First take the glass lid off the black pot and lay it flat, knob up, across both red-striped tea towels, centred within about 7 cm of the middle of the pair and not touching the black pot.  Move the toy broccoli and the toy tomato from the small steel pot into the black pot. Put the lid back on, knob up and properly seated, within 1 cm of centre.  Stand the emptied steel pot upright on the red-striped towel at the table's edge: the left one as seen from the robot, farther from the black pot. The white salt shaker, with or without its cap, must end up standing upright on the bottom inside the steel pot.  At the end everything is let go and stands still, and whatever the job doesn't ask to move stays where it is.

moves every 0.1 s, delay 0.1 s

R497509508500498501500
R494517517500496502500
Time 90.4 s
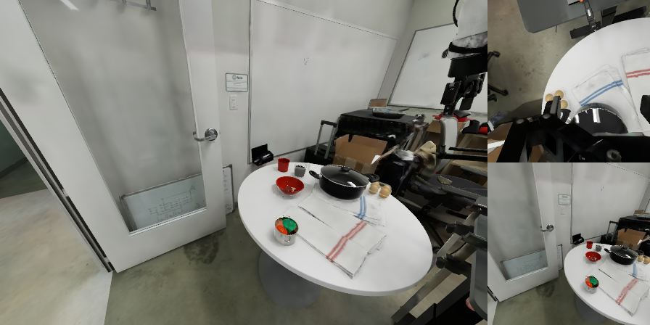C527 R671524377524597493408520466084e702423278

R487532534500491504486
R483543548500488505486
R479554562499484506489
R475559572498482507500
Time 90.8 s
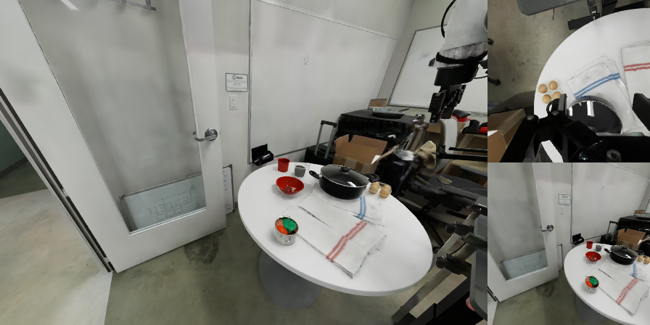C527 R667534387520598497411516457070e697423288

R472562579498481507500
R470563582498481508500
R469564584498481508500
R470564585499481508500
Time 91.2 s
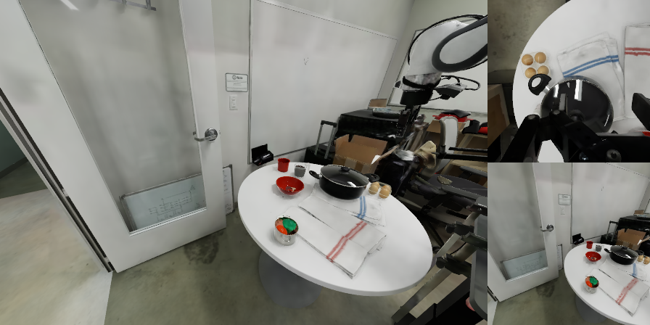C527 R659552407512599499420509441070e688427311

R471565586499481507500
R471565586500480508500
R472569579500481508500
R473572572500482508500
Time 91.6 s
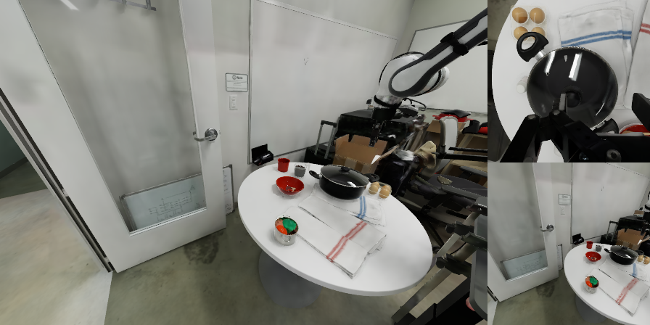C527 R652570428505600500432503427070e680439333

R478574558500487506500
R482574547500492504500
R487562533500496503500
R489548524501498502500
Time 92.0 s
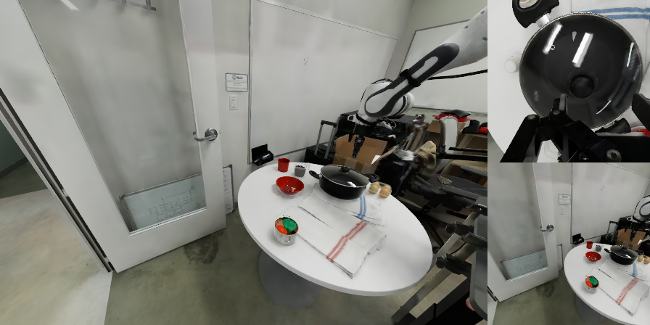C527 R648592439502600499440501420070e676455349

R492527518
R493511514
R495498510
R496491507
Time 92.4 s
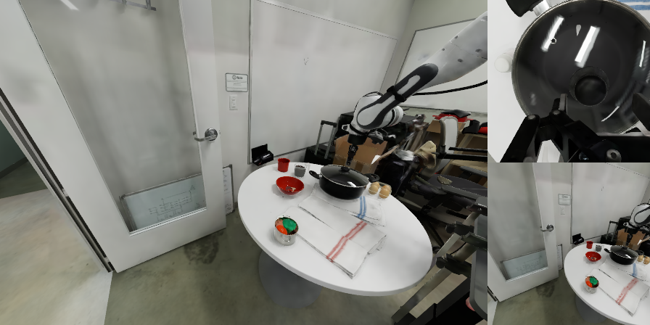C527 R647599442502600499440501420070e675462354

R497491505
R498492504
R498493503
R498493503
R498493503
R498493503
R498494502
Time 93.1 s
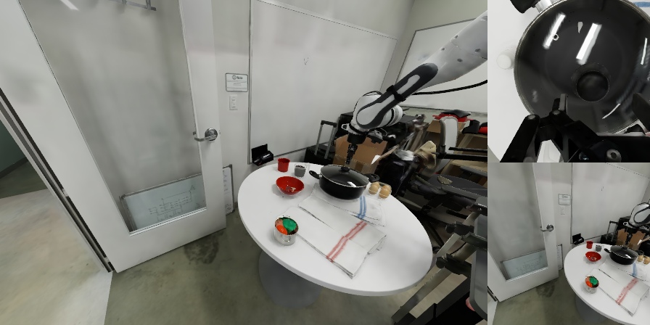C527 R647598443502600500440501420070e675462354

R499495501
R500498500
hold
R501501498
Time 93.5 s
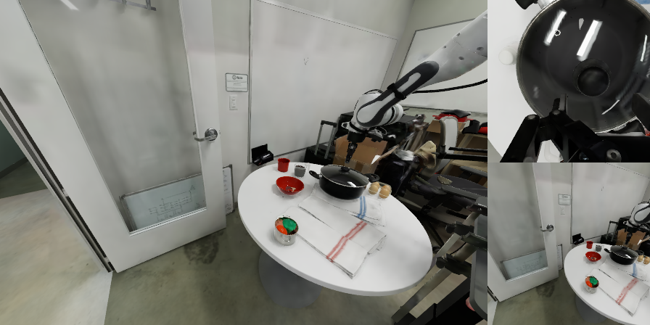C527 R646597444500600501441501420070e675461353

R500501498
R500501498
R500501498
R501501498
R501501498
R501501498
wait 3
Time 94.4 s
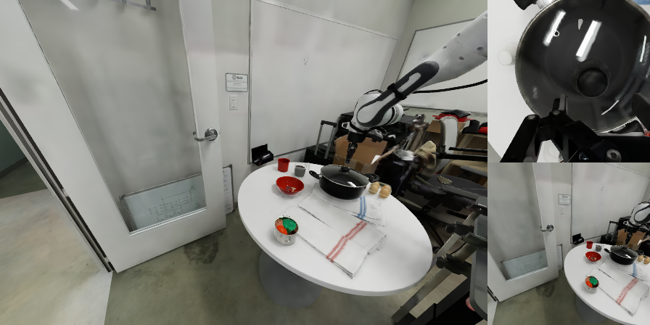C527 R647597443500600500441500420070e675462354

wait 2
R501512502
R501524503
R501536504
R501545506
R500541508
R499534509
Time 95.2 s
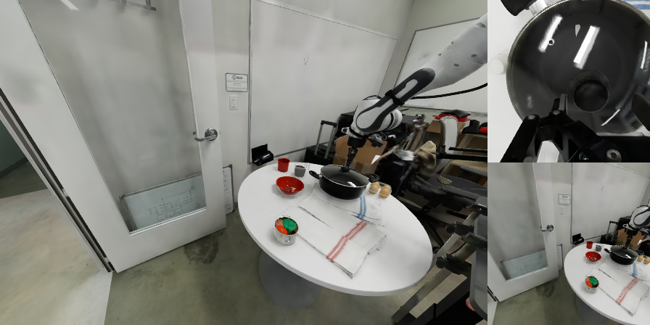C527 R648606440501600498440499420070e675465355

R498522511
R497512512
R496506513
R496504512
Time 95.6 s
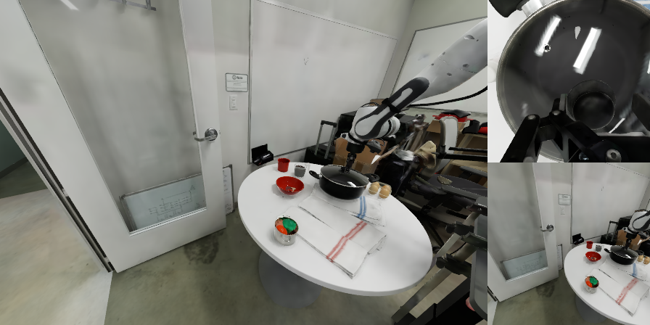C527 R648611440501600498440499420070e674469357

R497505511502500501460
R497505510502500501460
R497506509501500501460
R498505507501500501460
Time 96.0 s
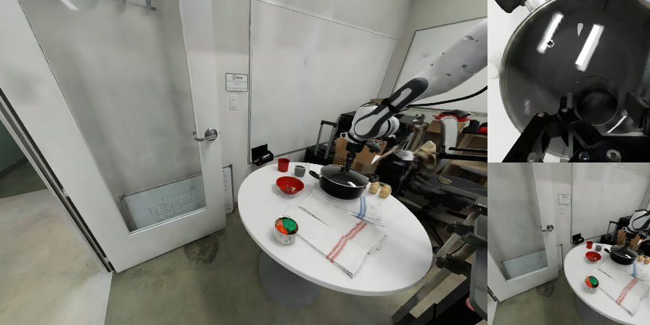C527 R648611442501600500440500420048e675469357

R498504504500500501460
R498504501500500500460
R498504501500500500460
R498504501500500500460
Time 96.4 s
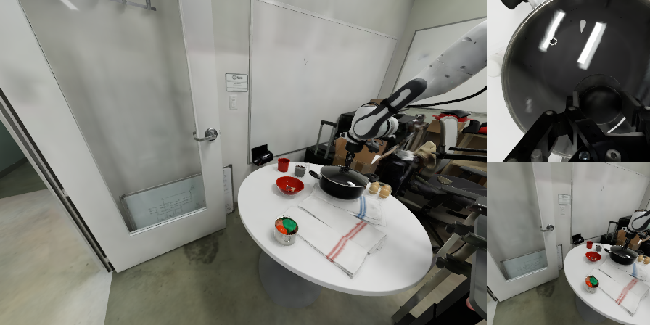C527 R648611443500600500440500420046e675470358

R498504501
R498504501
R498504501
R498504500
R498504501
R498504501
R498504501
R498504500
R498504501
R498504500
R498504500
R498504500
R499495496
R501487492
R500474492500498500490
R500462491500497500490
R494448483500493500490
R487435475500490500490
R474440456499487499490
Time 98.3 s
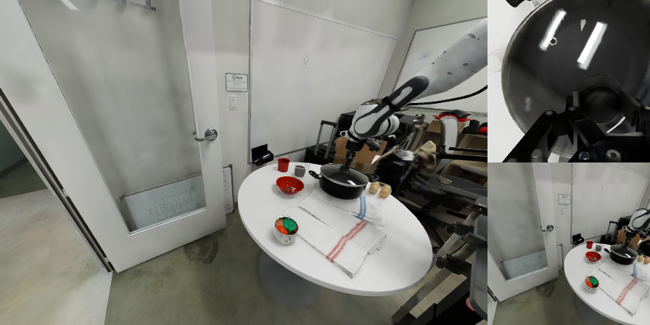C527 R645606443499600501444500417046e675466356

R465450439499485498490
R459465422498483497490
R456476412499481497490
R456481410500481498490
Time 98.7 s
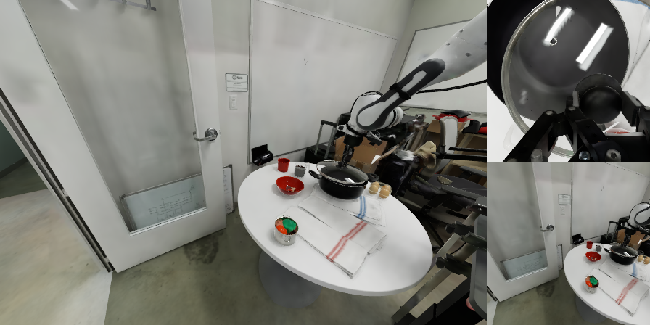C527 R630598427498600499458498409046e672457349

R458483412501481498490
R460482414502482498490
R460480417502482498490
R460480419503483498490
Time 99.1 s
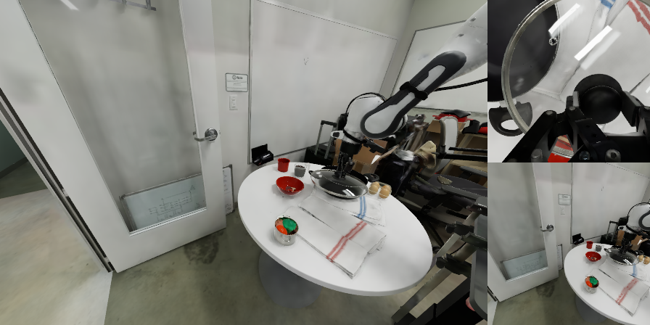C527 R613599403498600497478497403046e666452342

R460480420503484498490
R467490431503487498490
R473500441503489498490
R487523462503494499490
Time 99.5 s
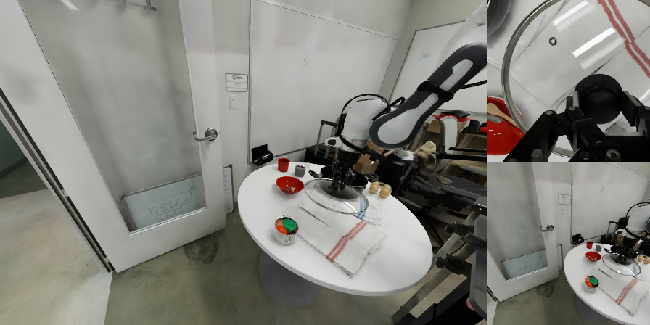C527 R598600381499600497495497400046e659451336

R496544479503498499490
R504559493
R507568501503501499490
R504560506503501499490
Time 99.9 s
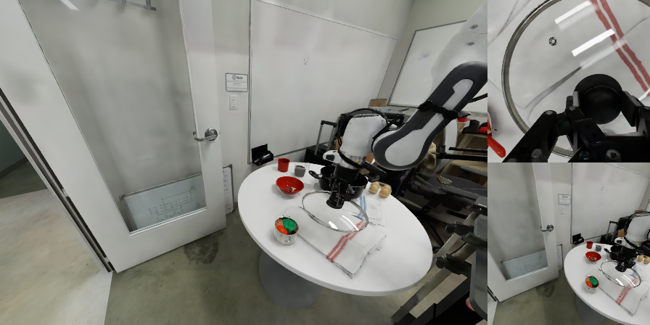C527 R597616374499600497498497400046e652458338

R500550507503501499490
R497532508503501499490
R495519508503501499490
R496509508504501499490
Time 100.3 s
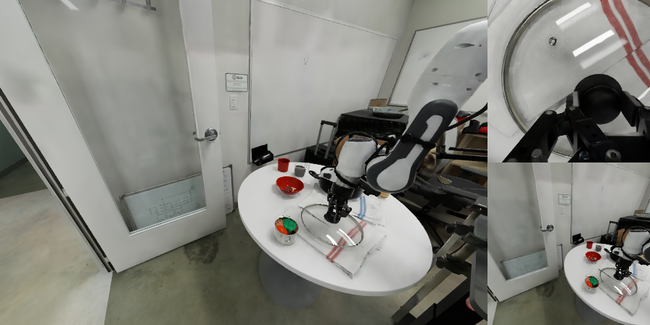C527 R598632374499600497498497400046e647470343

R497503507504501499490
R499502506504501499490
R502503503503501499490
R503503502
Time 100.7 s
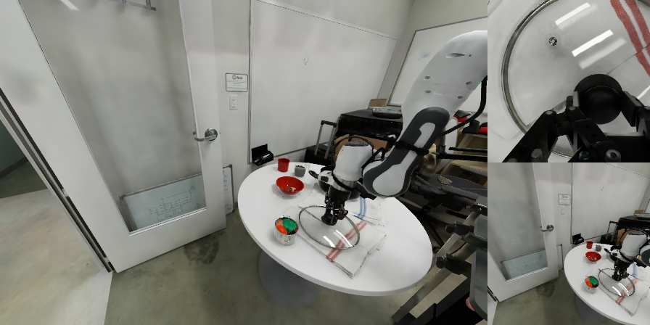C527 R596634375499600498497498400046e646474343

R504502502
R504502502
R504502502
R504501502
R504501502
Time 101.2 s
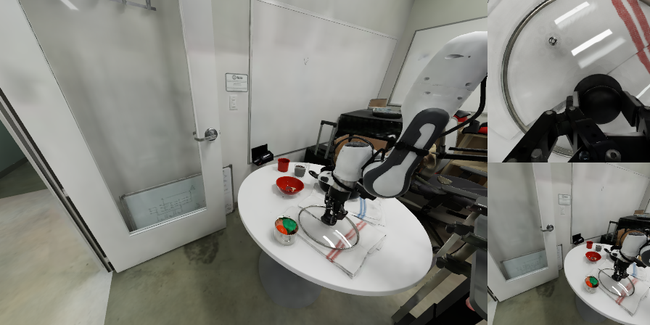C527 R596634375499600499497499400046e645474343

R504501502
R504501501
R504500501
R504500501
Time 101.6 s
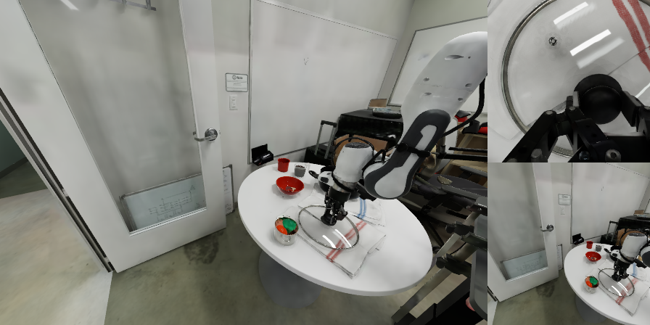C527 R596634375499600500497500400046e645474342

R504500501
R504500501
R504500501500500499514
R503500500500500499512
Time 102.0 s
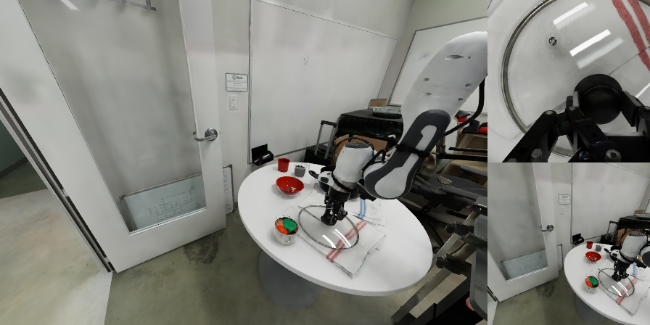C527 R596634375499600500497500400046e645474342

R503500500500500499512
R502499499500500499505
R499484497
R499469496
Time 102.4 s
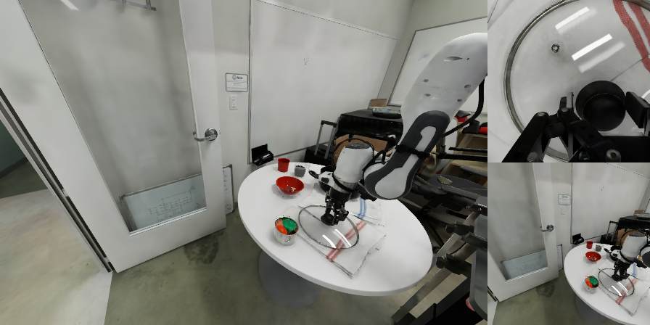C527 R598635376500600501496501400058e645473342

R496451495499495500500
R496436493499490500500
R481433486498484499500
R469436481498480498500
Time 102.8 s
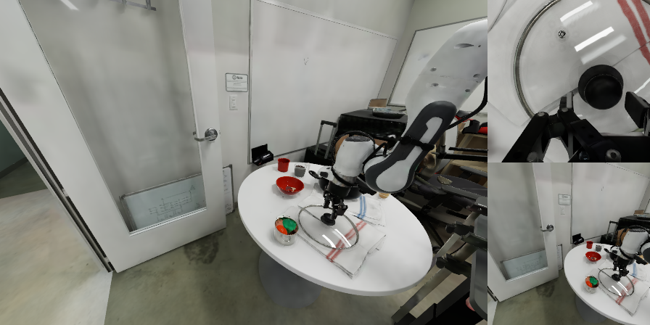C527 R593624377499600502502502400058e646468340

R447453475497475498500
R430471472498471498500
R417484473498469498500
R410492474498469498500
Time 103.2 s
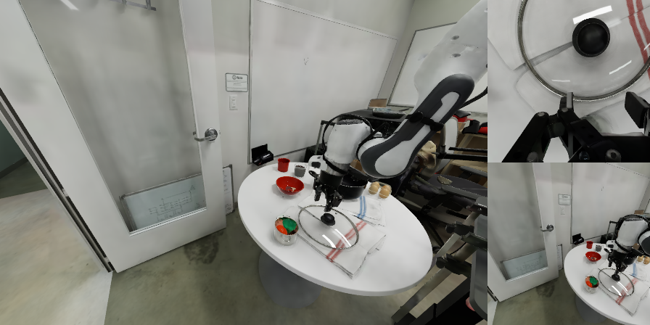C527 R575612370499600502526502404058e645464336

R415501479498471499500
R421506483498474499500
R440516491498482499500
R455522496498489499500
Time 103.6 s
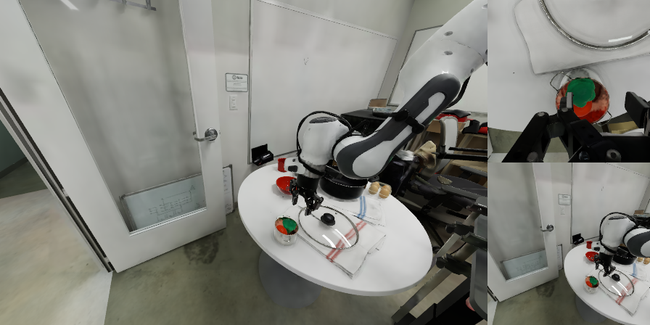C527 R552612363500600502549502413058e638472333

R473519500498493500500
R484512502497495500500
R493502502497496500500
R497494500498497499500
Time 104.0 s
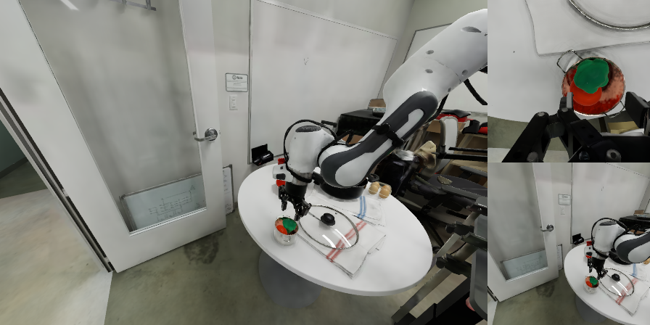C527 R546618364500600502552502414058e634479333

R498491498498497499500
R499492497498497499500
R500492496497497499500
R500493496497497499500
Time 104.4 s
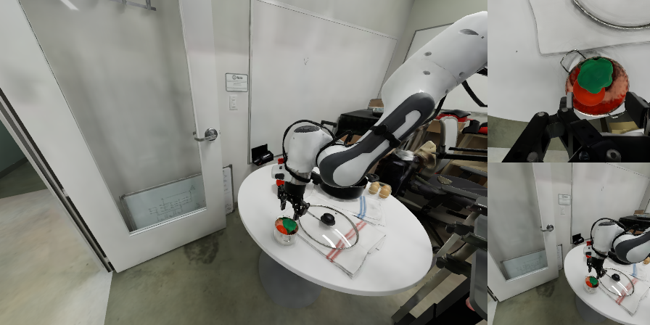C527 R546617364500600502552502414058e634480333

R500493496497497499500
R500493496497497499500
R500493497498497500500
R500494498
R501496499
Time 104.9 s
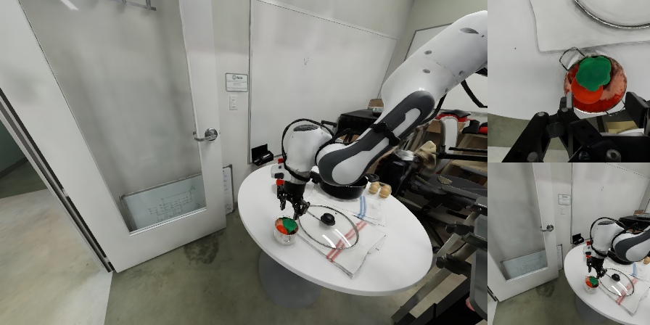C527 R545616364500600501554501416058e634480334

R502497499
R502498498
R502498498
R502499498
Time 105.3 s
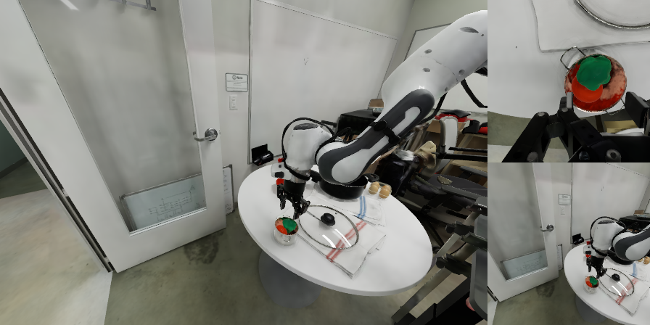C527 R545615364500600500554501416058e635480334

R502499498
R502500498
R502500498
R502500499
hold
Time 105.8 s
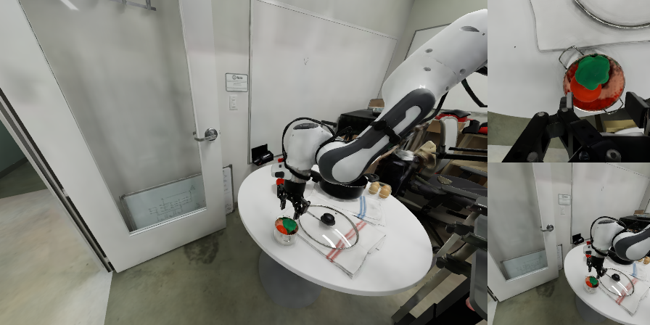C527 R545615363500600500554500416058e635479334

hold
hold
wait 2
R496511500500493500500
R494521500500486500500
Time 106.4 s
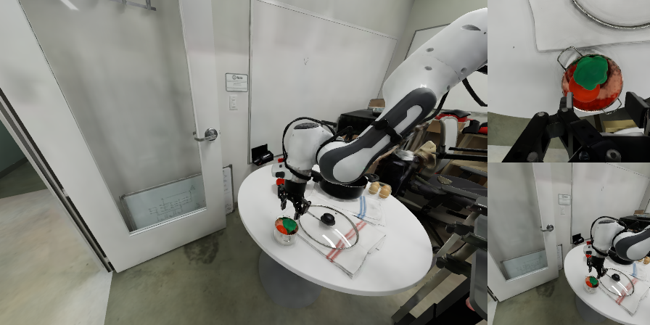C527 R546615363500600500556500417058e635480334

R493529500500487500500
R492536500500491500500
R489538502501496501500
R488539504501498501500
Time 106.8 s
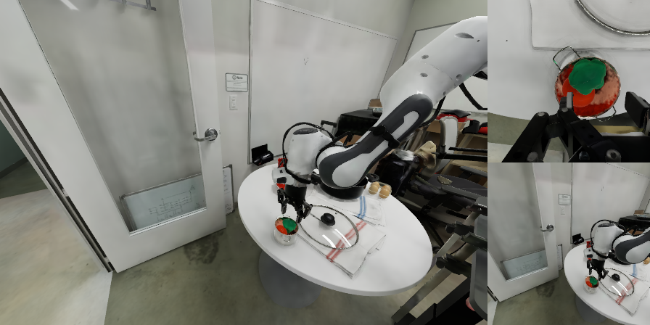C527 R547621361502600498563497423058e634483334

R487538506502498502500
R487538508502499502500
R489534509503499503500
R492531509503499503500
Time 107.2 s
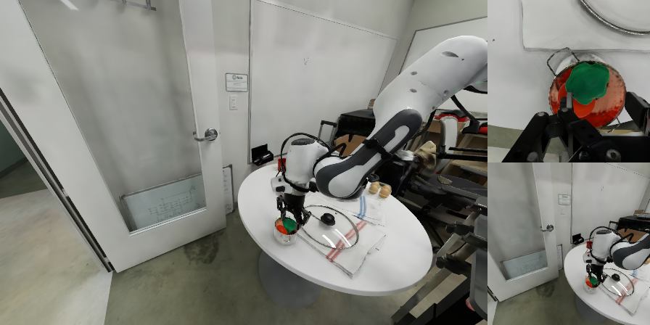C527 R547629361502600497564497423058e633489335

R493524508503499502500
R493519507503499502500
R493519507503499502500
R493519507503499502500
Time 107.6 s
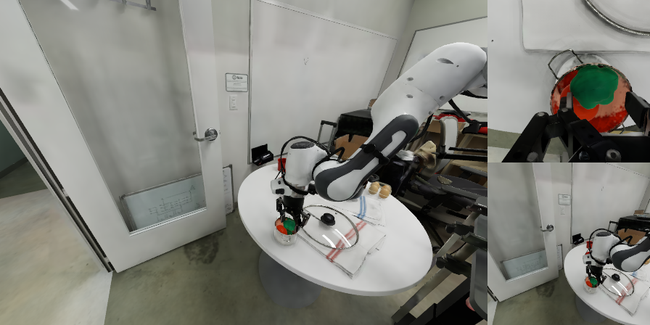C527 R547630361502600498564497423058e632490335

R493519507503499502500
R493519507503499502500
R493519507503499502460
R493519507503499502460
R494520507503499502460
R494520505502499502460
